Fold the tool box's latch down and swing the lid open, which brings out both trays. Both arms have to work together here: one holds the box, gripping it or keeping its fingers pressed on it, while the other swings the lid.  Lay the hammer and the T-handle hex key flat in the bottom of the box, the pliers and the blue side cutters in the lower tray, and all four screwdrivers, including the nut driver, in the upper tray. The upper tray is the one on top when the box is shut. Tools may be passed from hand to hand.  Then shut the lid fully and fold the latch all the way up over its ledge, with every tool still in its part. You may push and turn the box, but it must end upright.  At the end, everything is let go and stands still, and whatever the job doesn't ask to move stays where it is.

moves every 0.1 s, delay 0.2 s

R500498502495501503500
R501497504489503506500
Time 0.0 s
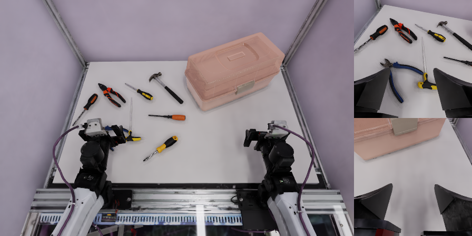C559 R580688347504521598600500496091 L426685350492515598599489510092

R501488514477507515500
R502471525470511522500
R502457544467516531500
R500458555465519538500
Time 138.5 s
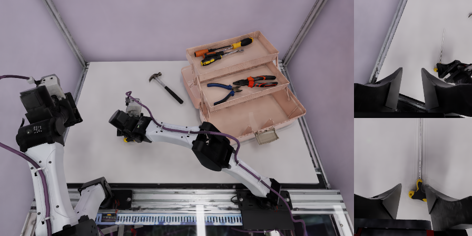C559 R439703358462567564592535518052 L404650345474562574594500534041

R501533502498500497500
R502531502498500497500
R502529502498500497500
R502527502498500497500
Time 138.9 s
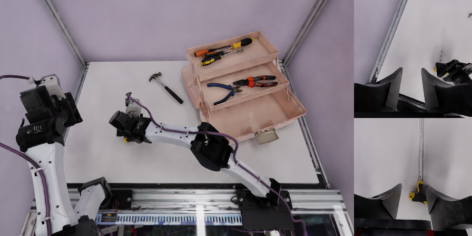C559 R438705358462567564592535518052 L404650345474562574594500534041

R502526502
R502526502
R502523502
R502514502
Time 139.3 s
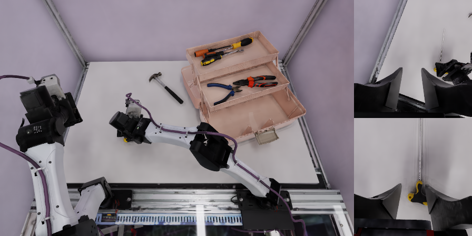C559 R438707358463568564592534518052 L404650345474562574594500534041

R501506501
R502506500
R502506498
R502506498
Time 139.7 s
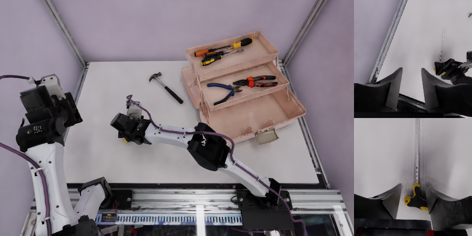C559 R438710359463568564592534517052 L404650345474562574594500534041

R502505498
R502505498
R502505498
R502505498
R502505498
R502505498
R503506497499499499475
R503508496499499499475
R503507496500500499460
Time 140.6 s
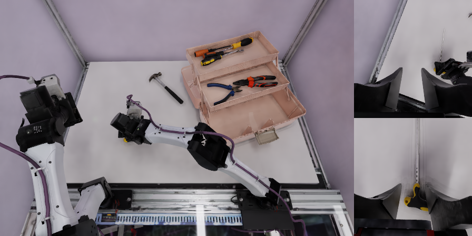C559 R438711359463568563592534517045 L404650345474562574594500534041

R502504497500500499471
R503503498500500499480
R502502498501500500486
R502501498501500500486
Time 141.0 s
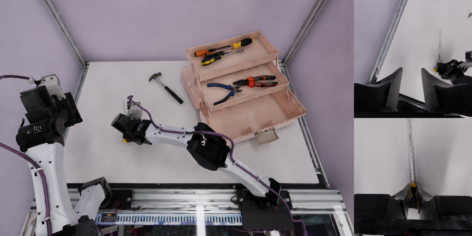C559 R439712359463569563593534517014 L404650345474562574594500534041

R502501498501500499486
R502501498
R502502498
R502502498
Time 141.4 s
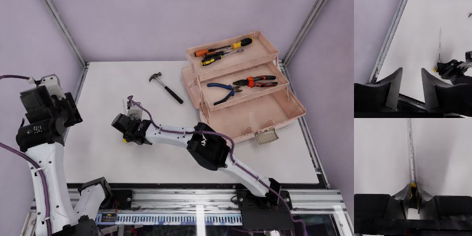C559 R439712359463568563592534517014 L404650345474562574594500534041

R502501498
R503502498
R503502498
R503502499
R503502499
R503502499
R503502498
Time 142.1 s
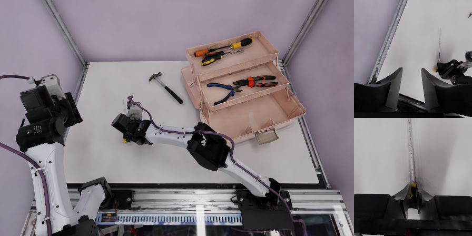C559 R439712359462568563592534518014 L404650345474562574594500534041

R503502499
R503502499
R504502499
R503491499
R503481500
R503466501500501499490
R503452501500501500490
R501431502502501504490
R496412503505501510490
R505396507508505512490 L506504508498500497500
R515380511512509513490 L513507516496501494500
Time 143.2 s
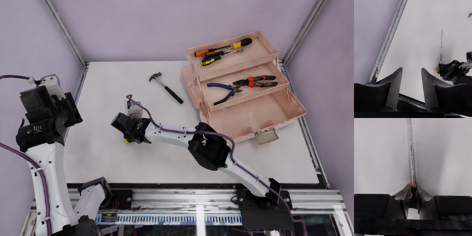C559 R442711358467572561594528517014 L404650345474562574594500534041

R538371516515516511490 L530517536492502488500
R562376519516522507490 L545523553489502483500
R581390517514527504490 L557528565487499481500
R590401516513529503490 L562528569488494482500
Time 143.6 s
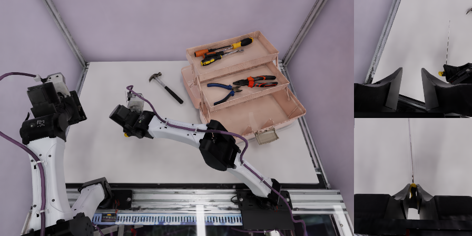C559 R446691358468568566594531514014 L409654349479567571595496531041

R596411512511529504490 L564526568491488486508
R598416507510529505490 L566520569495484489508
R603423504508530508490 L566521571499481492507
R605428502508531510490 L565525571500479494500
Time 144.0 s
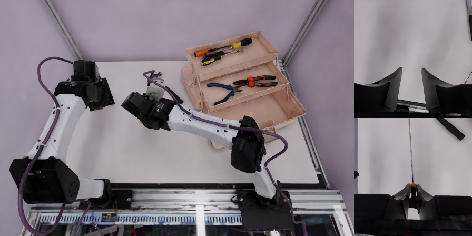C559 R474668361488562578596528493014 L432669372493583555594487532048

R610443501506533510490 L563527571504477495500
R612454500504534511490 L563527571507477495500
R612473501502538511490 L563526571511476494500
R611487502500541510490 L564526570513477494500
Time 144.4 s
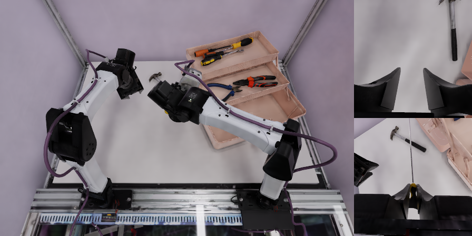C559 R503654361506560580589533468014 L454681393489586551588484545049

R605504504497544509490 L559523564515478493500
R599516506496545507490 L554521557515480493500
R583521505496541506490 L538513542513483494500
R568520503497536505490 L526505533511486495500
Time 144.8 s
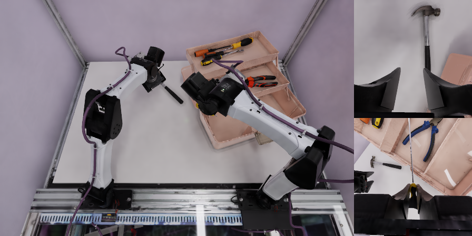C559 R531656363530565570571534438014 L472691410486582556579476556049

R545511501499526504490 L512498520508490497500
R530508501500519504490 L504493512506493499500
R516503500500511503490 L501493506504495500500
R509498499501507502490 L501494504503497501500
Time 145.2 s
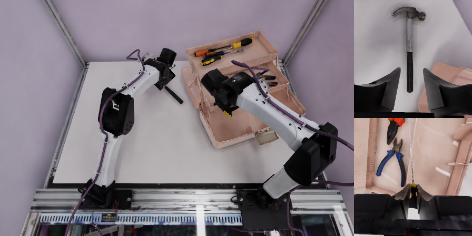C559 R552664365550569552545531416014 L480695419484578560571467562049

R504493499502504502490 L502495504503498501500
R503491499502503502490 L502495504503498501500
R503491499502503501490 L502496503
R503491499502503501490 L502498502
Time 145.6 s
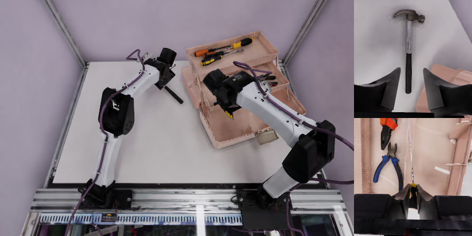C559 R554667365552570549539531413014 L480694420482577561570466563049

R503491500503502501490
R502490501503501501490 L500502500
R501490503503501501490 L499503499
R501490503503501501490 L499502499
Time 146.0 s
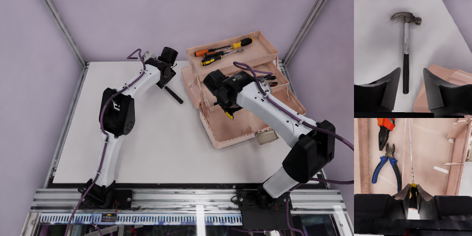C559 R554667364553571547538530413014 L481693421481576563569465563049

R500492502
R500495501
R501497500
R501497500
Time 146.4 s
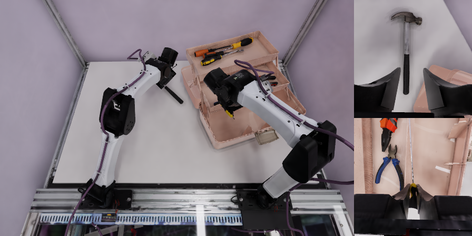C559 R554665365552571548537532413014 L481693421481576563569465563049

R501497500
R501498500
R501497500
R501498500
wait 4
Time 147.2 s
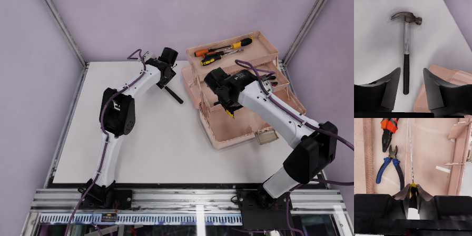C559 R555664365552570549536533413014 L481693421481576563569465563049

hold
R500508500 L499507503499501500500
R499515500 L498513506499502500500
R500529499 L496524512499503500500
R500540499 L497535515499505500500
R499546500 L496540514498505500500
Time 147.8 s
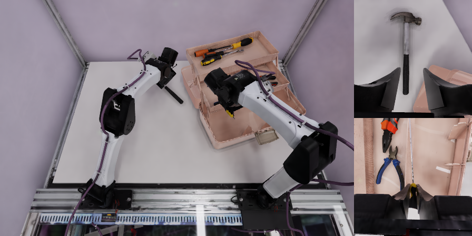C559 R555665364553570549537533413014 L481694421482575563569464563049

R497545503 L494540512498504501500
R495544505502499502490 L497530509499504500500
R495544505502499502490 L500522508500503500500
R495546505 L502516506500503500500
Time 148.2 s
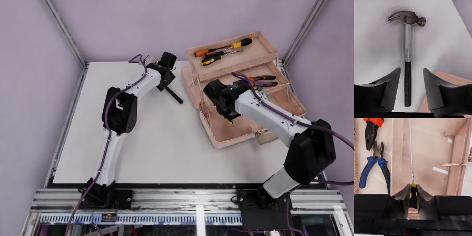C559 R556679363554570547537530412014 L480705425482576563571466562049

R495548505 L501515505
R496551504 L501516503
R496553504 L501516503
R496549503 L500514502
